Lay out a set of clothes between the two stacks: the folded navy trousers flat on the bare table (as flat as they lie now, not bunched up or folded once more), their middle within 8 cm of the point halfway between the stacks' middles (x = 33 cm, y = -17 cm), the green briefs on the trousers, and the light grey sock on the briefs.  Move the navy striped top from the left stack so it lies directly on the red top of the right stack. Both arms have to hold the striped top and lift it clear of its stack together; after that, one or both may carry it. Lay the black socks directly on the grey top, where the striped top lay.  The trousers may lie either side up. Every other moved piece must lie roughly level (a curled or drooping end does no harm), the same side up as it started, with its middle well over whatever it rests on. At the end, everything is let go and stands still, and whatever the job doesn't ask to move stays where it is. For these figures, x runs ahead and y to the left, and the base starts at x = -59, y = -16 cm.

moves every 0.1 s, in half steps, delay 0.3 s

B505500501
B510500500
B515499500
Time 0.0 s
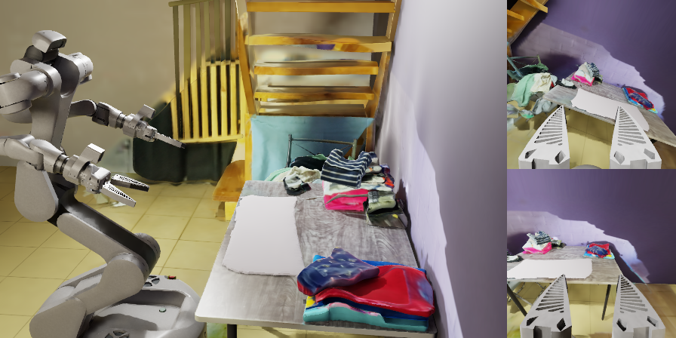C519 R414653633592536489489497401119e256611674 L431652763593535488501467406119e266611767 E500530

B519499500
B521499500
B521499500
B521498500
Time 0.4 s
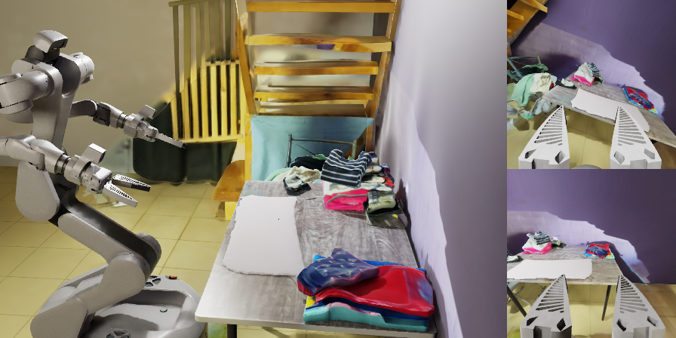C519 R416653633592536489489497401119e257611674 L432652763593535489501467406119e268611767 E500530

B521498500
B521498500
B522498500
B522498500
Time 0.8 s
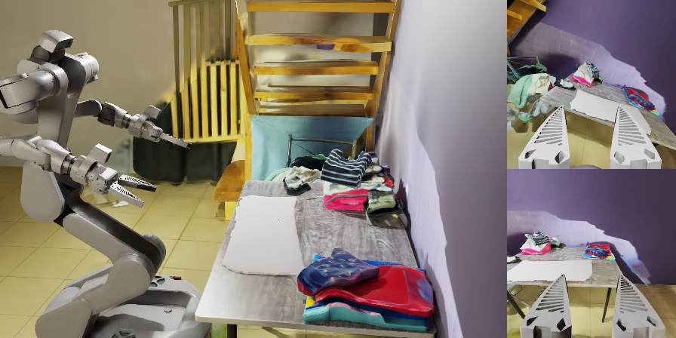C519 R421653633592536489489497401119e262611673 L437652763593535488501467406119e273611766 E500530

B522497500
B522497500
B521497500
B521497500
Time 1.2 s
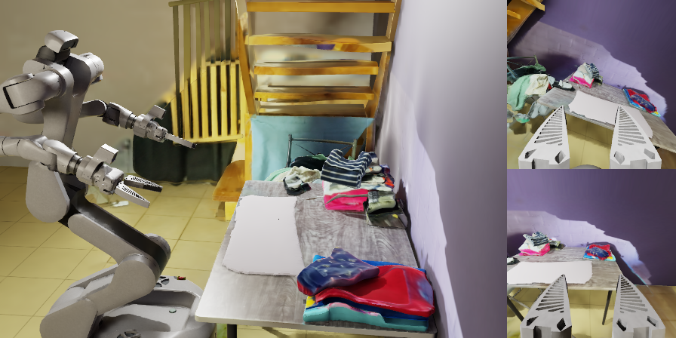C519 R426653632592536489489497401119e267611673 L442652762593535488501467406119e278611766 E500530

B521497500
B521497500
B522496500
B522496500
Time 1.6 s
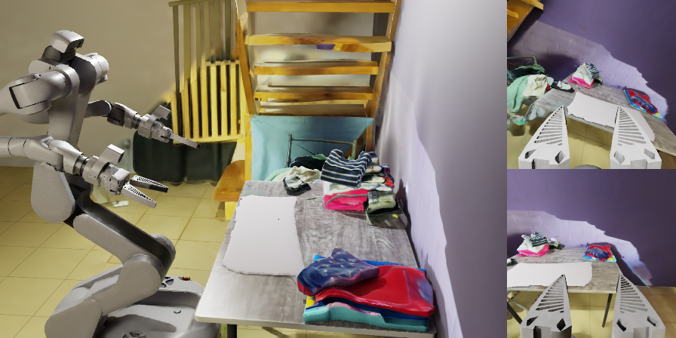C519 R431653631592536489489497401119e272611672 L447652761593535488501467406119e282611765 E500530

B522496500
B522496500
B522497500
B521497500
